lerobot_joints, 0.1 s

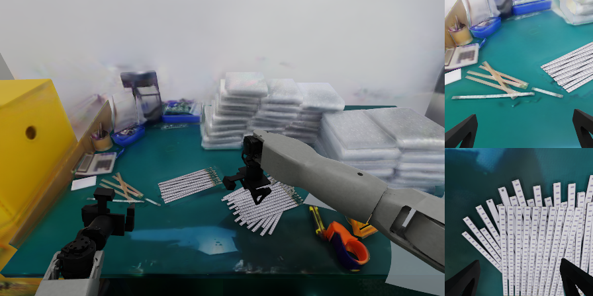R joints -66 -23 73 70 23 -22 89, 686 -45 116, -1 0 -100, 93 38 -1, 75. L joints -7 16 11 -114 7 37 6, 599 379 156, 95 6 -32, 1 -99 -15, 89. Torso joints -345. Base. Camera 153 59 692, 82 0 -58, 0 -100 0
{"right_j1.pos": -66.0, "right_j2.pos": -23.3, "right_j3.pos": 73.1, "right_j4.pos": 70.2, "right_j5.pos": 23.1, "right_j6.pos": -21.5, "right_j7.pos": 89.0, "right_grip.pos": 84, "left_j1.pos": -7.1, "left_j2.pos": 16.5, "left_j3.pos": 10.9, "left_j4.pos": -113.9, "left_j5.pos": 7.1, "left_j6.pos": 37.1, "left_j7.pos": 6.3, "left_grip.pos": 99, "t1.pos": -345.0, "forward.pos": 0.0, "left.pos": 0.0, "turn_left.pos": 0.0}

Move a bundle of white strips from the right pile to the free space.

{"right_j1.pos": -66.0, "right_j2.pos": -23.3, "right_j3.pos": 73.1, "right_j4.pos": 70.2, "right_j5.pos": 23.1, "right_j6.pos": -21.5, "right_j7.pos": 89.0, "right_grip.pos": 84, "left_j1.pos": -7.1, "left_j2.pos": 16.5, "left_j3.pos": 10.9, "left_j4.pos": -113.9, "left_j5.pos": 7.1, "left_j6.pos": 37.1, "left_j7.pos": 6.3, "left_grip.pos": 99, "t1.pos": -345.0, "forward.pos": 3.3, "left.pos": 0.0, "turn_left.pos": 0.0}
